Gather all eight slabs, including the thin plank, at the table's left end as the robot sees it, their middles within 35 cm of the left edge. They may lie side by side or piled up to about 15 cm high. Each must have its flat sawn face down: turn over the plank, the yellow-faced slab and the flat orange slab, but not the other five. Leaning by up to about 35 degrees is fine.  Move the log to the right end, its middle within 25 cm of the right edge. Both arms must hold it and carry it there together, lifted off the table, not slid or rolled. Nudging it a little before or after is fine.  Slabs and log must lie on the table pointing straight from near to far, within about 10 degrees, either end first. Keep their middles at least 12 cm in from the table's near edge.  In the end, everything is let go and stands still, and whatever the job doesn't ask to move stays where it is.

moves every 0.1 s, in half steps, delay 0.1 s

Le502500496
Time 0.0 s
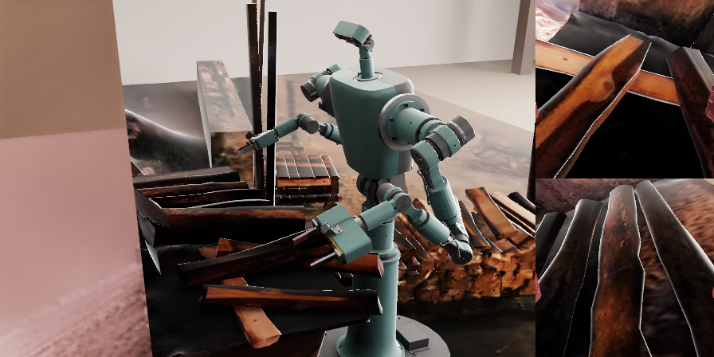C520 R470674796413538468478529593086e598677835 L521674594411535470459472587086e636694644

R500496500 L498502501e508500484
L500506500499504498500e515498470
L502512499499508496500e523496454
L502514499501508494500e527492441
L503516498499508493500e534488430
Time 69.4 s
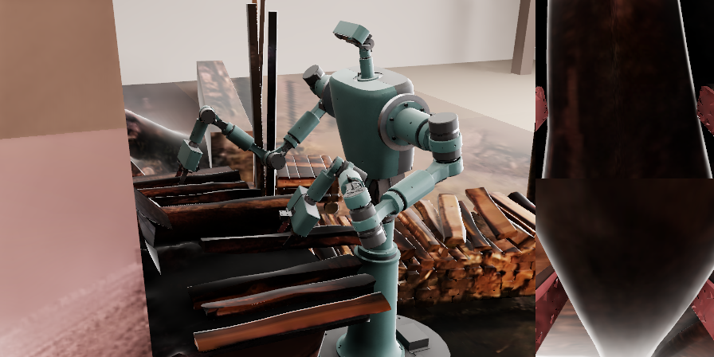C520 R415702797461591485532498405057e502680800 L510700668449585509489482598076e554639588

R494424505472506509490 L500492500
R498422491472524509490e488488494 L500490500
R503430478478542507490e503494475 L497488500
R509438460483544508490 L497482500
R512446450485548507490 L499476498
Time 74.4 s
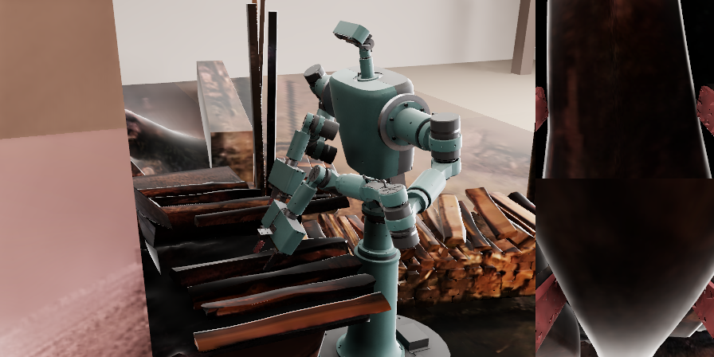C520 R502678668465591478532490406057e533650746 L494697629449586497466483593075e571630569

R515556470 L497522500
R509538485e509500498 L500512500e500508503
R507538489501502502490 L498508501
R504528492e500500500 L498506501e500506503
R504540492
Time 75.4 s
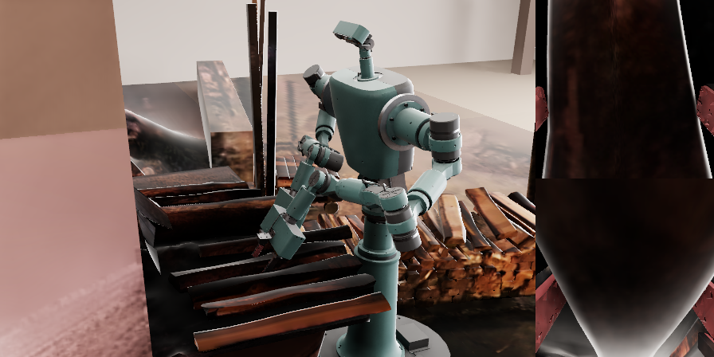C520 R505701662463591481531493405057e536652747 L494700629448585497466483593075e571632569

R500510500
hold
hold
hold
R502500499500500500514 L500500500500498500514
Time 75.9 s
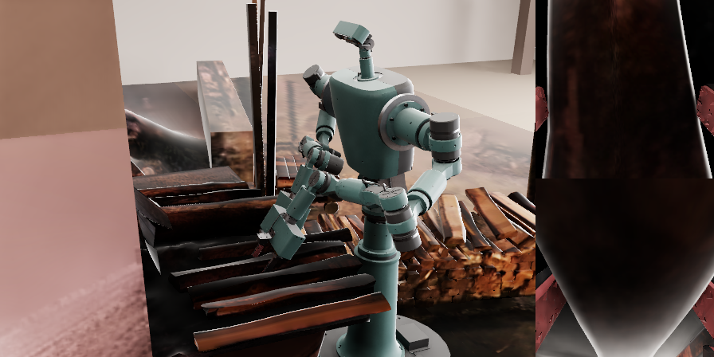C520 R505702662463591481531493405057e537653747 L494700629448585497466483593075e571632569

R500500500500500500514 L500500500500498500512
R500500500500498500510 L500500500500500500508
hold
hold
hold
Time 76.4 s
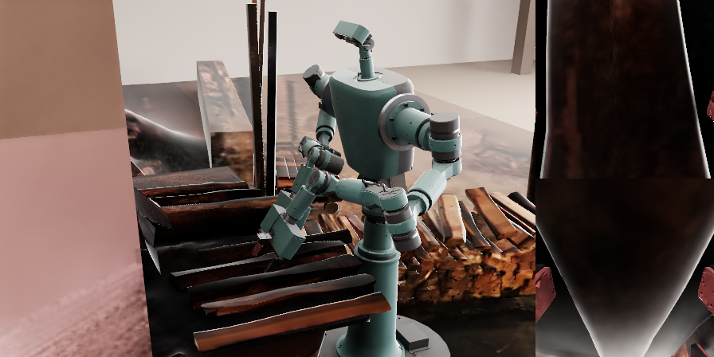C520 R505702661463591480532492406071e536653747 L494700629448585497466482592088e571632569

R500456500496496501500 L500484497
R502412499488492501500 L502468496
R497402502487490503500 L502462493
R494400505490490503500 L501460492
R474414535494494505500 L501460492
R460428562497498505500e480520516 L501460494
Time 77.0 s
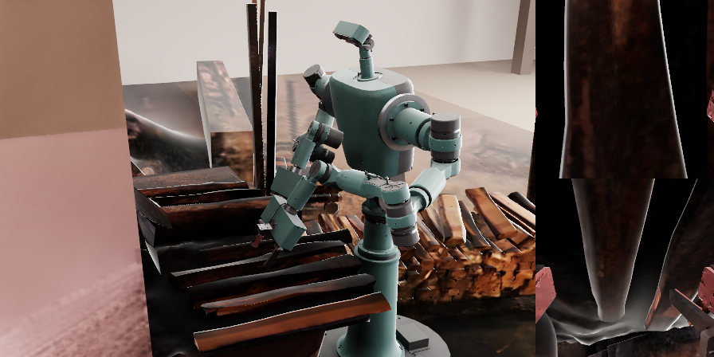C520 R504680663462588470539486409071e531653749 L494691628448585497466482592088e571627568

R448448576501500504500e483526521 L503462495
R442466584504502505500 L506462498
R434482588504504505500 L512464506498500497500
R431492587504504502500 L517466512495502494500e481462508
R430500589504502502500e485532532 L524474524494502492500e473464514
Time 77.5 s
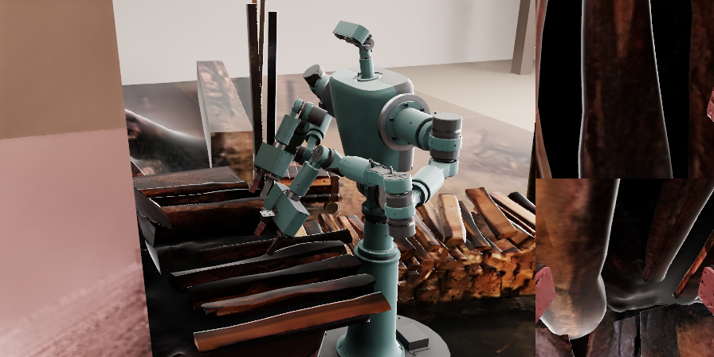C520 R489669684458586472539489409071e523659756 L496682628449586496465484592087e570621568

R430502589505502503500e494534531 L528480529492502493500
R432506589506506501500 L529488533492502493500
R431506587504504502500 L527492535492502493500
R430506589504504502500 L527494537492502493500
R431506587506504501500e479518532 L525494539494502492500
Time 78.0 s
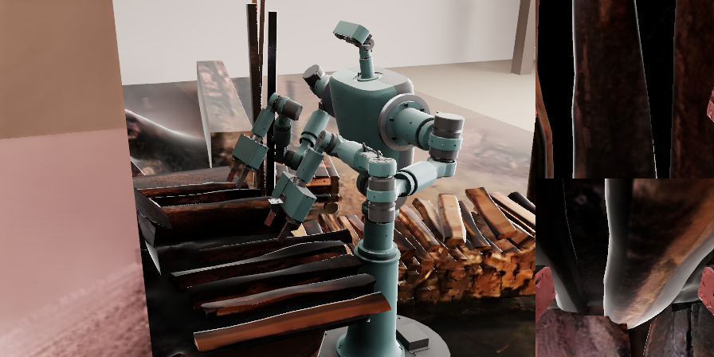C520 R470670708456586476537494407071e516667765 L504678636455589491466493594087e562615574

R428504587507504502500e482516529 L522498541495502494500
R432504584504504502500 L518502542495502497500
R433508586504504502515 L512508544495502497500
R431514590502506503515 L507510545
R433520586501506502505e485522545 L503512543
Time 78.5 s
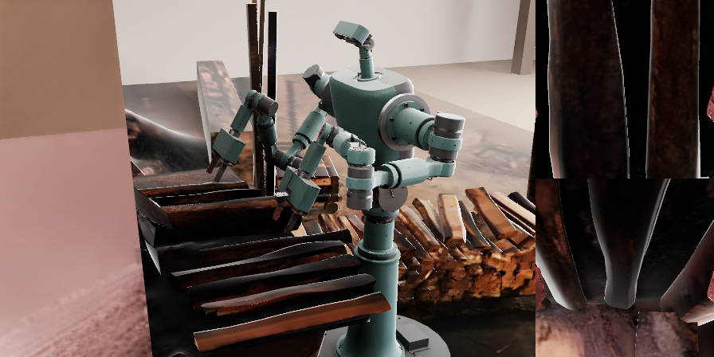C520 R452672731454587482534499406084e508671776 L509678647459590487467498594087e551612584

R433526586501506502500e492522545 L499516544499500498500e469492545
R436530586500506503500 L497518545e470492546
R435532589500506503500 L496518544
R437532585500506503500 L496518544
R436532586498506501500 L496518544
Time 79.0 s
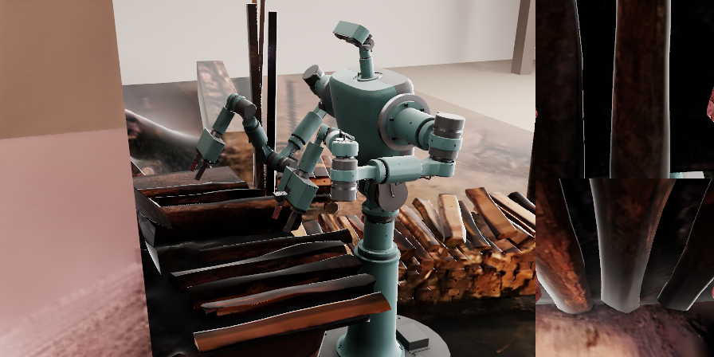C520 R434679753451586485529499404086e504676790 L508683659460591486467499594087e544611595

R437532585498506501500e495512542 L499510524
R436532586500506503500e495510539 L501504507
R463520550
R493504513
hold
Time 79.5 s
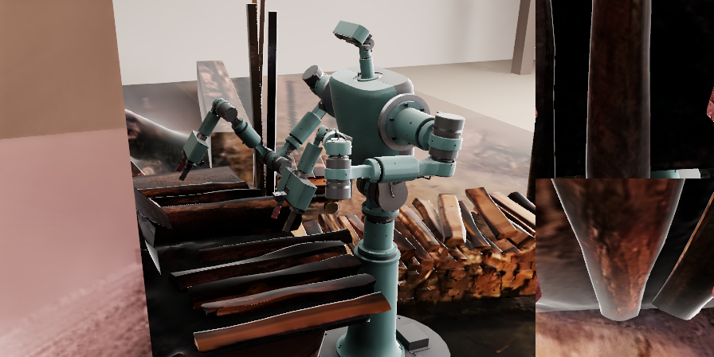C520 R420686772449585486524499403086e502679800 L508685663460591487467499594087e541613600

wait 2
R484522505503500488500 L486522496500506500500
R466544512507500474500 L474546493500510500500
R475548507505500483500 L485552494
R490550503 L496550498
R498546501 L500544500
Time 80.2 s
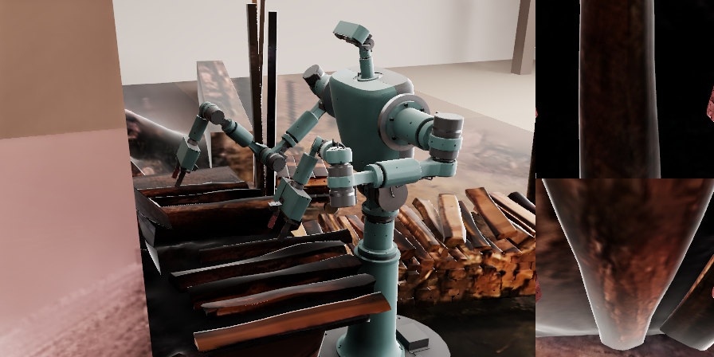C520 R416694772459590489525499403086e498676800 L504693662459591488471500596087e542617599

R500540500 L503540500
R501532502 L500532500
R501524502 L500524500
R500512500502500499460 L500512500500500500460
R500504500502498499460 L500504500500500500460
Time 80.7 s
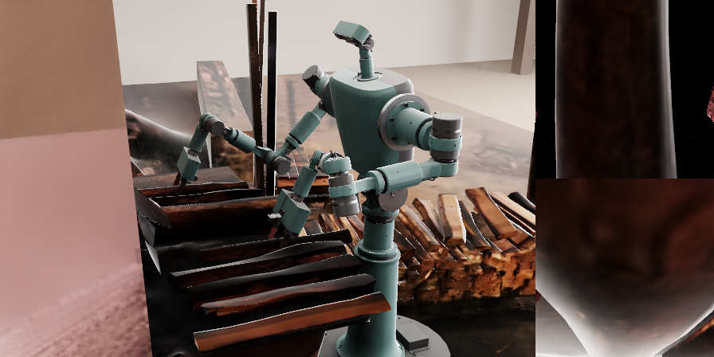C520 R416703772459591488525499403082e502680802 L505702662460591488471500596080e542623599

R500500500500498500460 L500500500500500500460
R500500500500500500460 L501500502500500500460
R498500501500500500460 L501500502500502500460
L500500500500500500460
hold
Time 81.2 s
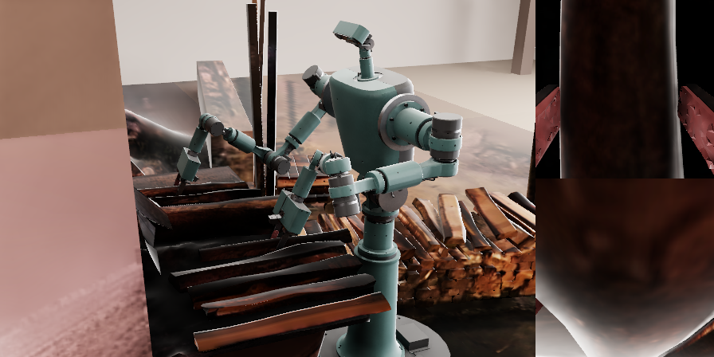C520 R416703772460591488525499403077e502679802 L505702662460591488471500596056e542623599

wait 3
R501486502498500501490 L500492500
R501472502496500501490 L500486500
R498448504484502505490 L500466500
R494424505472506509490 L499446498
R497422490473524511490 L497440500
R502426473477540510490 L497438500
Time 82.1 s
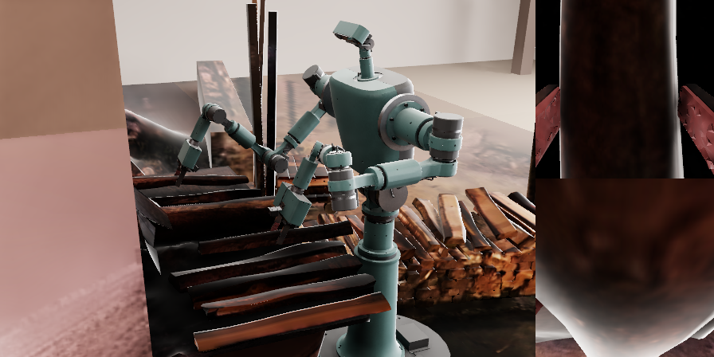C520 R416692773455587479520487403077e501679801 L505694662460591488471500596056e543618598

R515432455482542509490 L500440487
R525436442485544507490 L501444476
R541448427493528501490 L505460448500498500490
R555458418499510496490 L506474427e542474437
R562468418504500492490 L508488420500496500490e549484433
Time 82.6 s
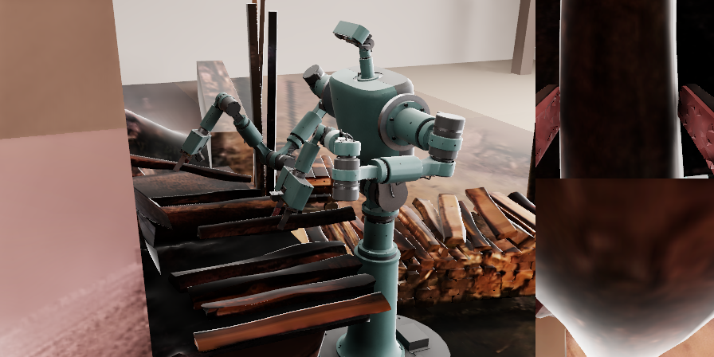C520 R423676759446583486488475404077e504674785 L506681654460591488471500596056e547610591

R567472420507496492490 L508494417501494502490
R568476418507494492490 L508500417
R570478417507492492490e532470434 L508500417500496500490
R568484418505490496490e541478439 L508500417500494500490
R571490416502488496490 L508500417
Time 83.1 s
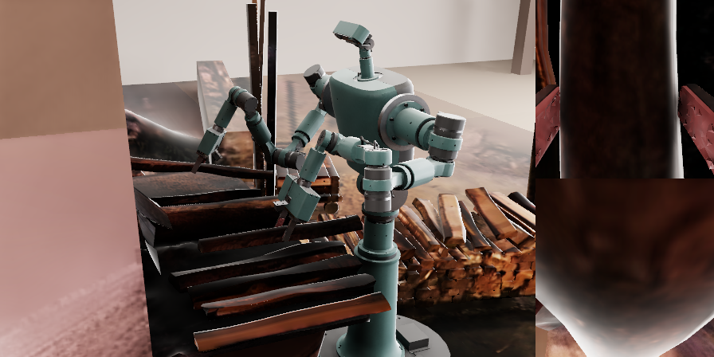C520 R441669738452587489491482402077e509667769 L508680633461591487468500595056e562610574

R572498417502486496490 L508500417500496500490
R572500417502484499490 L511500417500494500490e572496456
R572502420500484500490 L510498419e572496461
R572502417499482498490 L508496417500496500490
R572502417500482497490e557484463 L510498416500494500490
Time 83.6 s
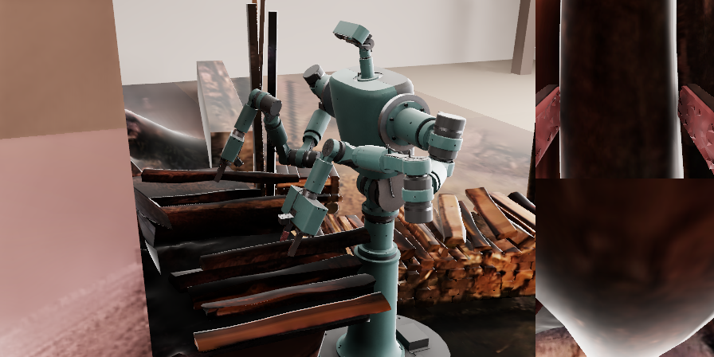C520 R460669716456588483505484401077e522664759 L511680611461591486465500594056e581611562

R572502420500484497490e555482467 L510500419
R574502419500484497490 L510500419501496502490
R571500419502484499490 L510500419501494502490
R541500452500490500490e511490491 L506498452e535498493
R541500455499490498490 L507498454
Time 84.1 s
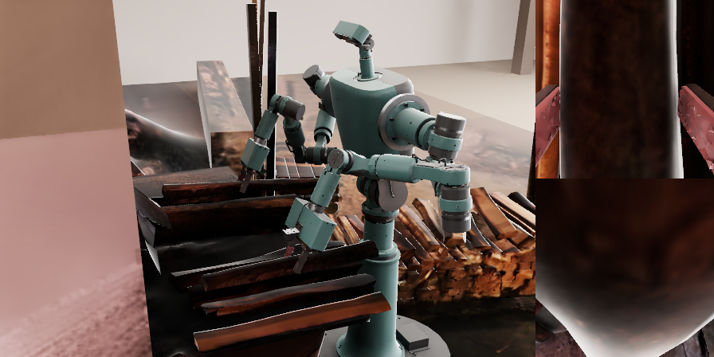C520 R479669695461589478519484403077e533660752 L514680590462591484461499592056e599613556

R528500468500494500490e500494497 L503498465e525500496
R541498452500490500490 L506500452500496500490
R530500466500492500490e499492496 L504500466e520504497
R511498489e484500505 L501498489e504502499
R528502465500494500490 L501512476500498500490
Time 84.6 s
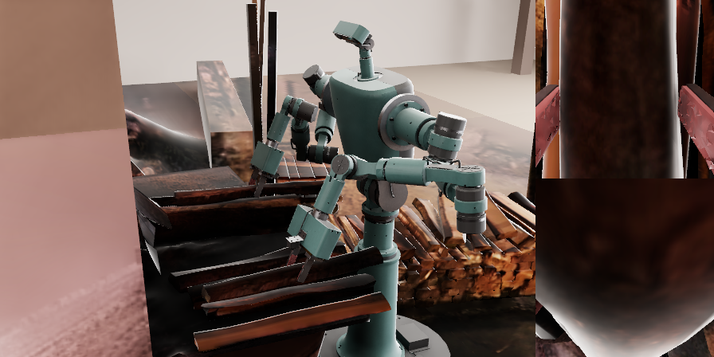C520 R487670686463590475526484405077e534658750 L515680580462591484459499591056e606613554

R528504465e499488493 L503512475e514506499
R511498489e484496502 L502504493e504502499
R528502468502494499490 L501512476
R527502466502494499490e498486491 L500512474e514506499
R535514457503496500490 L503528488
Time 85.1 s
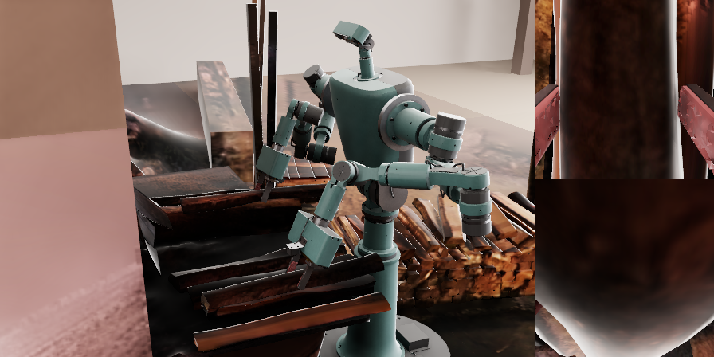C520 R494670678465590474531485406077e533655749 L515683575462591484459499591056e608614554

R521516471e502490493 L500522500e500508500
R508504491e487496503 L501508502e500502500
R521516471504498502490 L499522498
R522516473e504486492 L499522498e500508500
R511502489e490494500 L502508499e500504500
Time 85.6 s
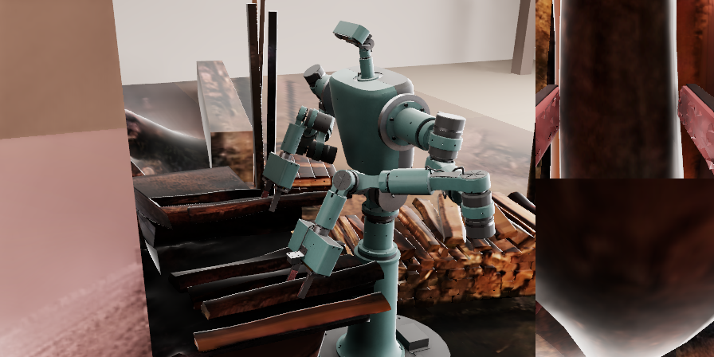C520 R500675671465591476532488406077e533652748 L516688574462591483459499591056e609616554

R512526480502502503490 L500514500
R512528480e503492495 L500516500e498504501
R507510492e489494499 L500506500e498502501
R511528481504500502490 L497514500
R516556472507500502490 L500524500
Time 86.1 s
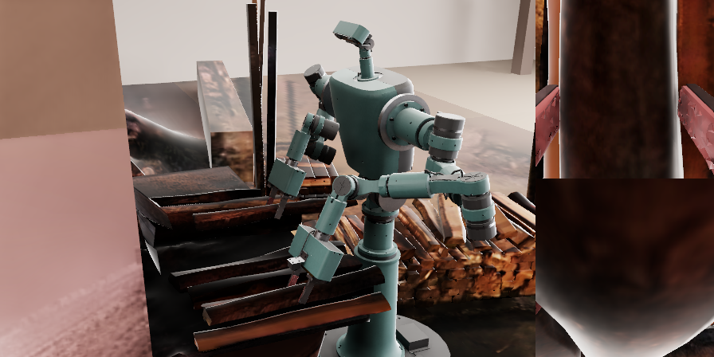C520 R502680667464591479532491406077e532650747 L516691574462591483459499591056e609617554

R509536485e508496497 L500514500e500504500
R507538489 L497510500
R504528492e500504503 L500508500e500502500
R504540492
R503558488
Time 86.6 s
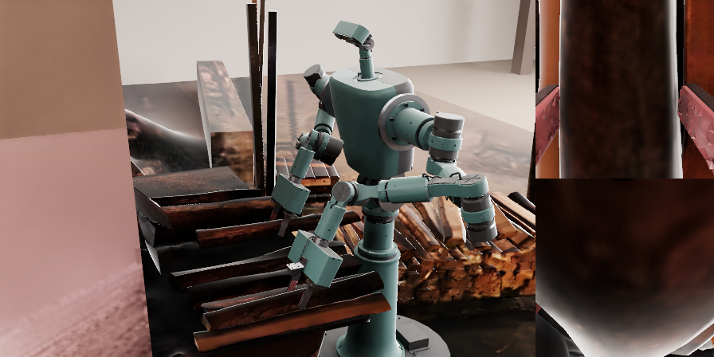C520 R504690663463591481532493406077e534650746 L515695574462591483459500591056e609618554

R503554495
R502542499
R500530500
R500520500
R500510500
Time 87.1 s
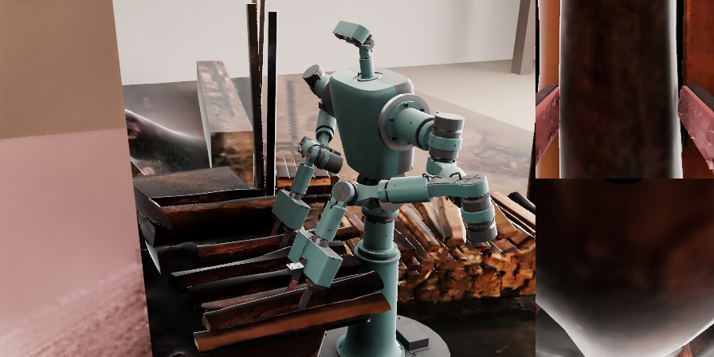C520 R505702663463591481532493406077e536653748 L515695574462591483459500591056e609618554

hold
hold
hold
R499498498500502500514 L500500500500500500514
R499498498500502500510 L500500500500500500514
R502500499500500500507 L500500500498500501510
